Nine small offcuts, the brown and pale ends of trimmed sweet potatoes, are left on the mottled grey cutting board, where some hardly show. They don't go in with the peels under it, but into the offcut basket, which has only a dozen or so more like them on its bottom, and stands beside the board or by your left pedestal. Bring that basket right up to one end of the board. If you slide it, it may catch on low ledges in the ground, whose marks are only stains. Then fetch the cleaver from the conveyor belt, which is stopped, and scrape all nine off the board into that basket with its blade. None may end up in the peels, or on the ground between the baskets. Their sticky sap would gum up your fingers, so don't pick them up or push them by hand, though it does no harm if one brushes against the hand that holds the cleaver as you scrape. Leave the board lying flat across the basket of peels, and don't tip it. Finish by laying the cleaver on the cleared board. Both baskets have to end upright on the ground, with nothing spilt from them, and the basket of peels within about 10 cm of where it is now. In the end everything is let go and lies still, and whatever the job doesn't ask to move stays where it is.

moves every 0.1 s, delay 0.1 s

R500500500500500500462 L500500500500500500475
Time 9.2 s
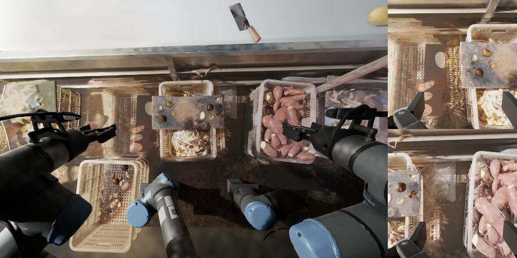C583 R584623270499589546600501499088 L416623270503588547600497500088

R500500500500500500462 L500500500500500500475
R500500500500500500463 L500500500500500500476
R500500500500500500479 L500500500500500500491
R500500500500500500495
hold
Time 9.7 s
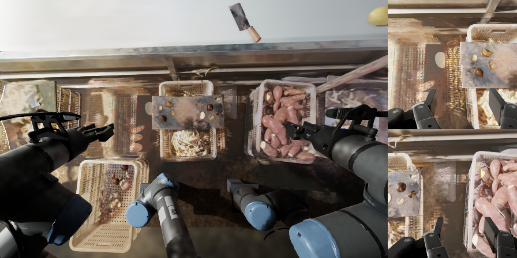C583 R584623270499589546600501499050 L416623270503588547600497500063

hold
L497503500499498499500
L487512499497493497500
L473525496494485493500
L458539492491476490500
L449550487488469487500
L443558481486464485500
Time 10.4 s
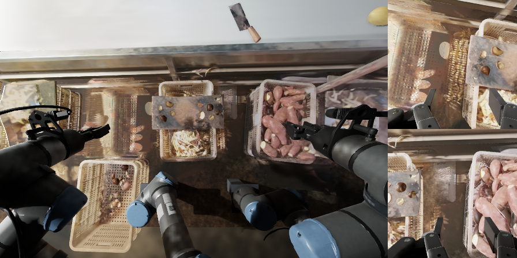C583 R584623270499589546600501499050 L406633268501592540597489521063

L442565473485460484500
L444568465484458484500
L448570458483457484500
L454568454483457485500
L463564452484458486500
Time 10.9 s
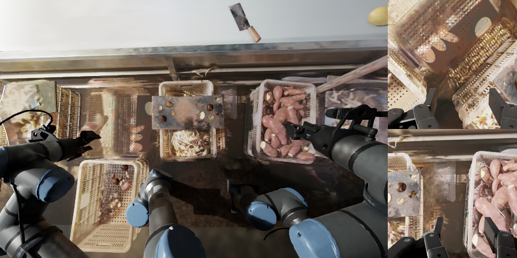C583 R584623270499589546600501499050 L378665252508598516555483582063

L472558453485461488500
L479550456486466489500
L486541462488472491500
L491531470491479493500
L496519481494487496500
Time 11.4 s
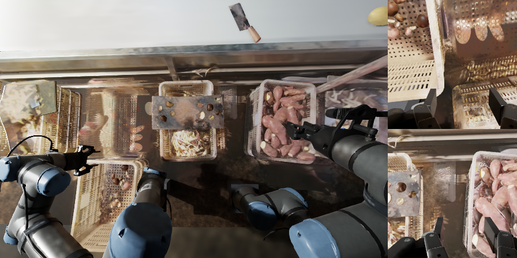C583 R584623270499589546600501499050 L369687233519598502505497600063

L498509492497494498500
L500502498
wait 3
L499503500
L497511500500501501500
L494524499500501502500
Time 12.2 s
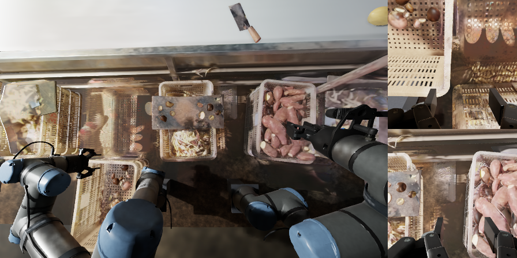C583 R584623270499589546600501499050 L368689231520598500500500600063

L492536498500501504500
L491545498500501505500
L493550496500502506500
L496553495500502506500
L500552493500502506500
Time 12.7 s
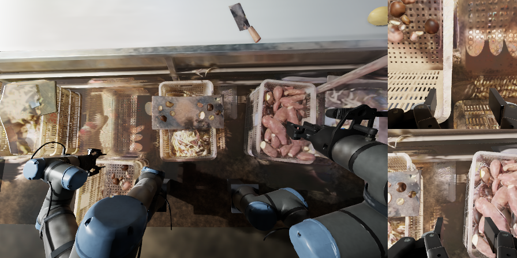C583 R584623270499589546600501499050 L365707230513599500502500600063

L504550492500502506500
L508546491500502506500
L510540491500501506500
L511533492500501505500
L511525492500501504500
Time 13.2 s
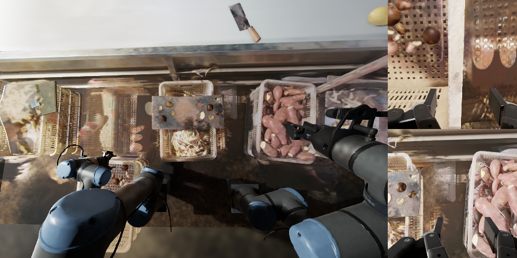C583 R584623270499589546600501499050 L367728227504600500504500600063

L510518494500501503500
L507511496
L503505498
hold
hold
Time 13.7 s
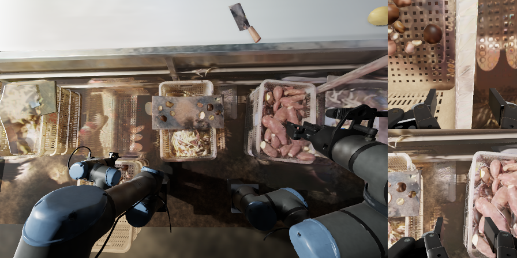C583 R584623270499589546600501499050 L371734225500600500505500600063

hold
hold
L500500500500500500460
L500500500500500500460
L500500500500500500460
L500500500500500500460
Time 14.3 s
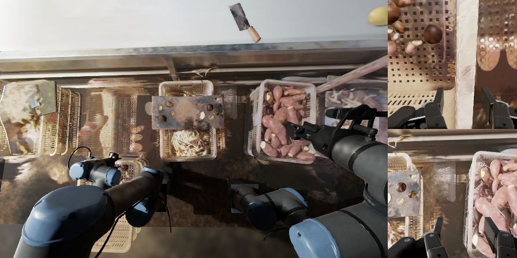C583 R584623270499589546600501499050 L370734225500600500505500600038

L500500500500500500470
L500500500500500500479
L500500501500500500489
L500500501500500500495
L500500501500500500495
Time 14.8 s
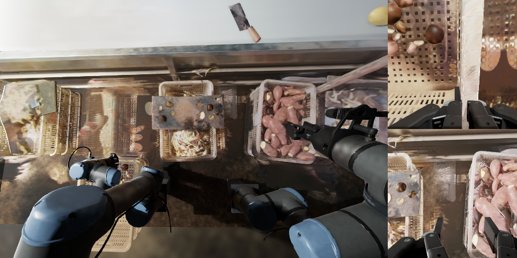C583 R584623270499589546600501499050 L370734225500600500505500600006

L500500501500500500495
hold
L500498506
L500496512
L500494517501501501495
L499494516
L499496516
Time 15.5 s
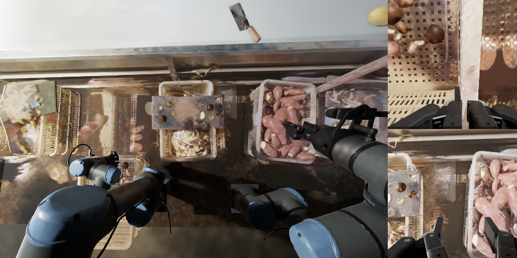C583 R584623270499589546600501499050 L371733228500600500505500600006

L498497517
L499499518
L499499517
L499500517
L499499517501500500495
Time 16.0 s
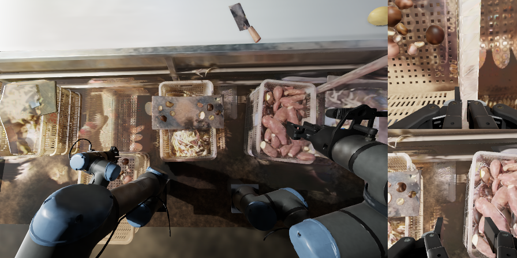C583 R584623270499589546600501499050 L371732236500600500506500600006

L500499518
L499499513
L500500513
L499499513
L499499518501500500495
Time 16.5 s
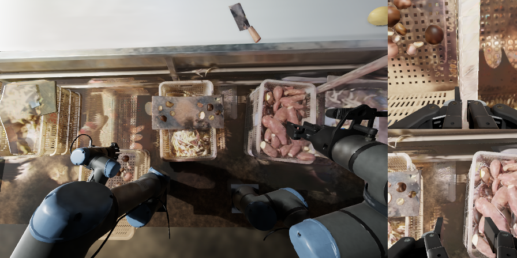C583 R584623270499589546600501499050 L372732242500600501506499600006

L499499518
L500500518
L500499518501500501495
L499499517
L499499515
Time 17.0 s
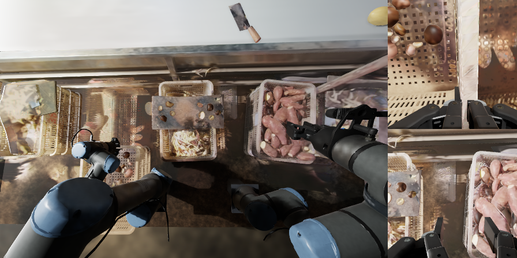C583 R584623270499589546600501499050 L372732249500600502506498600006

L498499515
L499499515501500500495
L499499518
L500499518
L500499519
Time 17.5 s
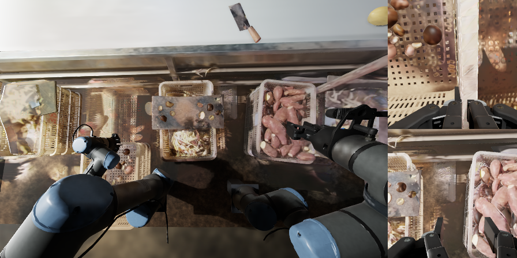C583 R584623270499589546600501499050 L372732256500600503506497600006

L499499518501500500495
L499499519
L499499515
L500498516
L500499516501500501495
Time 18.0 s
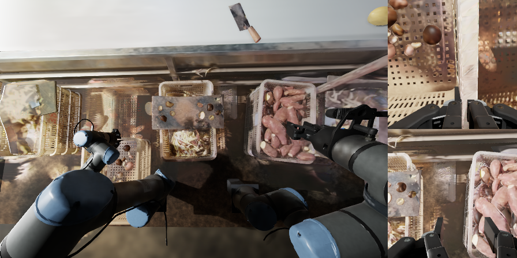C583 R584623270499589546600501499050 L372732263500600503505497600006

L500499519
L499499518502500500494
L498498519
L499498519
L500499519
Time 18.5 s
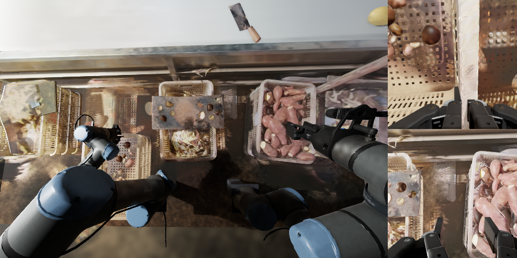C583 R584623270499589546600501499050 L373732270500600505505495600007

L500499515
L500499515501499501494
L500499516
L499498519
L498498519
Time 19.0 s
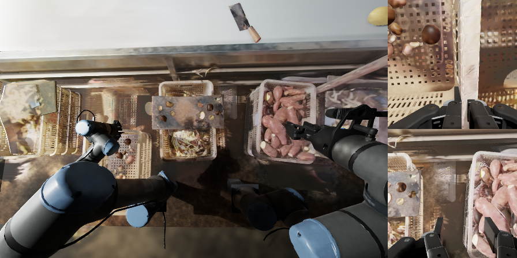C583 R584623270499589546600501499050 L373732276500600505504495600007

L499498519501501500494
L500499519
L500499519
L500499515501500500494
L499499515
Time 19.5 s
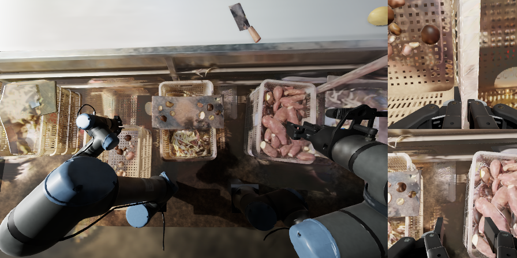C583 R584623270499589546600501499050 L374732284500600506505494600007

L500499516502500500494
L500498520
L500498519
L499498520
L500499519
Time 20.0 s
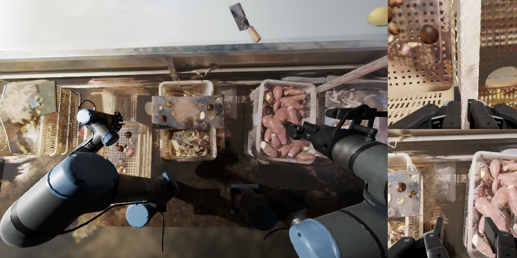C583 R584623270499589546600501499050 L374732290500600507505493600007

L500499519501500501493
L500498515
L499498515
L498498517
L499499519501500500493
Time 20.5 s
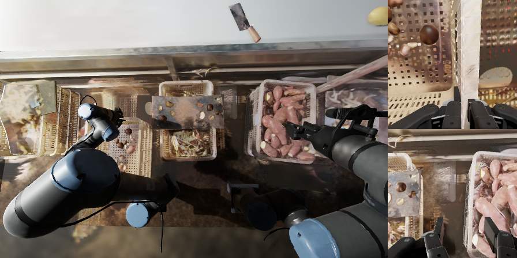C583 R584623270499589546600501499050 L374732297500600507505493600008

L500499519
L500498519502500500493
L500498519
L500498517
L500498516
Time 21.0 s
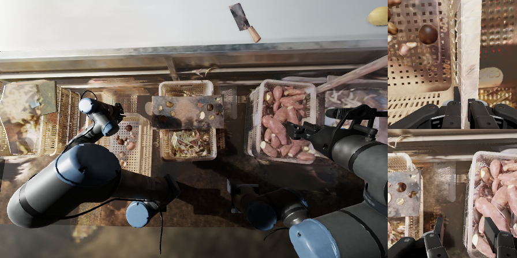C583 R584623270499589546600501499050 L374732305500600509505491600008

L500499514
L499499513
L499499513
L499498512501499501493
L500498511
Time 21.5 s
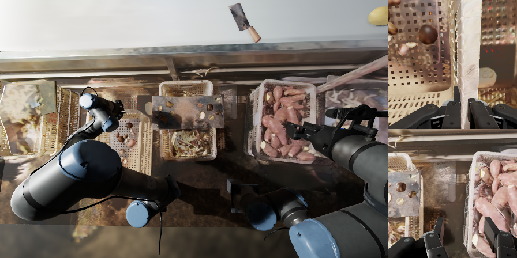C583 R584623270499589546600501499050 L375733310500600509504491600008

L500498509
L499498509
L499498508
L499498508
L499498507
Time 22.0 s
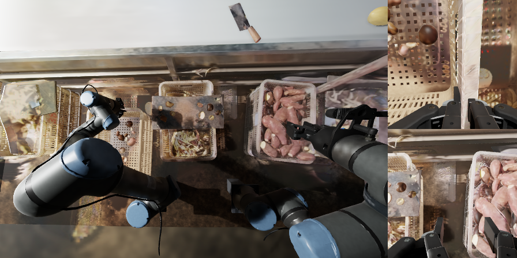C583 R584623270499589546600501499050 L375732313499600509504491600008

L499498507
L500498506501501500493
L500498506
L500499506
L499499506
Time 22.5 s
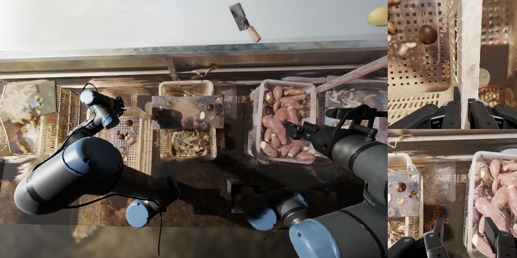C583 R584623270499589546600501499050 L375732314500600509504491599008

L500498506
L500498505
L500498506
L499499505
L499498506
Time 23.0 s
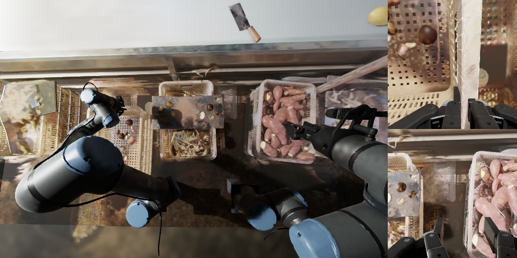C583 R584623270499589546600501499050 L375733316500600509504491599008

L499498505
L500498506
L500498505
L500498505
L499498503
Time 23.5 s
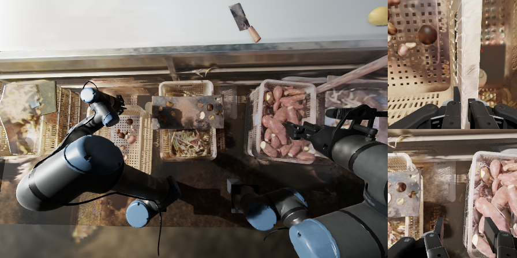C583 R584623270499589546600501499050 L375732317500600509504491599008

L499499503
L499499502
L499499502
L500498502
L500498502
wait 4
L501499506502499500492
L503500512502498500492
L505500516502497500492
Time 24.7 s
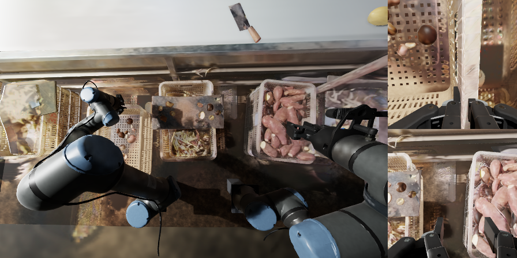C583 R584623270499589546600501499050 L375732319499599511504489599009

L506503515501497500492
L506503512
L506503513501498500492
L506502513
L506503514
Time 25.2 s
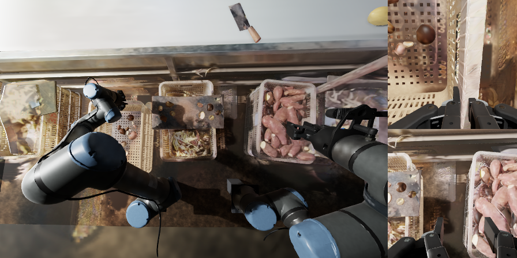C583 R584623270499589546600501499050 L378732326498599514500486599010

L506503515501499499491
L506503515
L506503515
L506503515501499500491
L505503509
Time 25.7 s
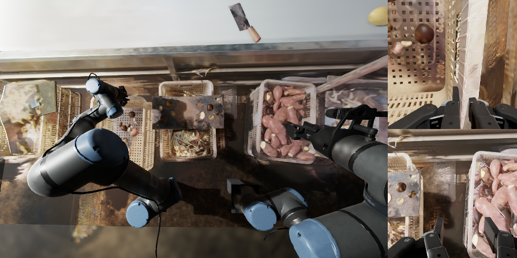C583 R584623270499589546600501499050 L380732333499599515499485599010

L505503509
L505502512
L506503515500499500490
L506503514
L505504513501498500490
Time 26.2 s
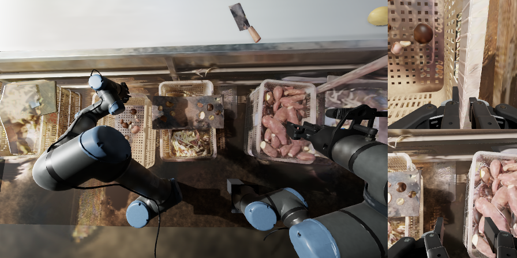C583 R584623270499589546600501499050 L383732339498599517498483599011

L505503513
L505503511
L505502510
L503503506
L503503506500499500490
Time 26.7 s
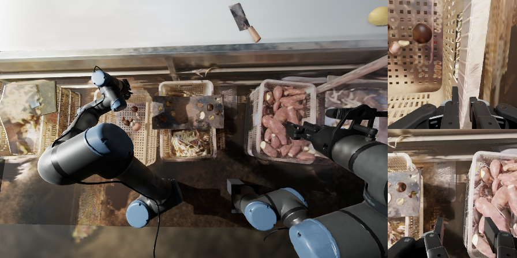C583 R584623270499589546600501499050 L384732344498598518497482598012

L503503506
L503503507
L502503506
L502503504
L503503504500499499490
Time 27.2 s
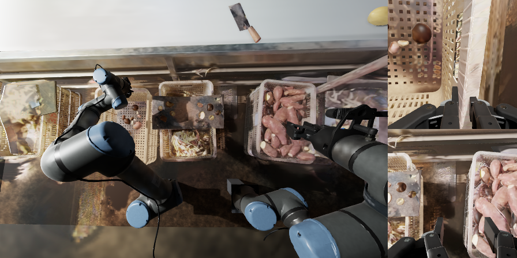C583 R584623270499589546600501499050 L385732348498598519496481598012

L502503503
L502503503
L502503503
L502503503
L502503502
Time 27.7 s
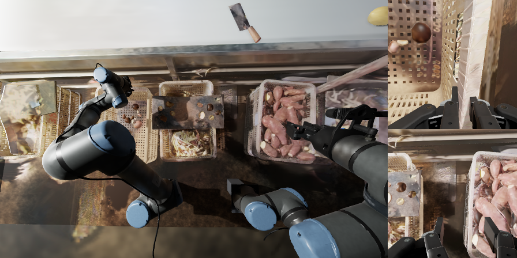C583 R584623270499589546600501499050 L386732350498598519496481598012

L502503502
L502503501
L502503501
L501503501500500500490
L501503501
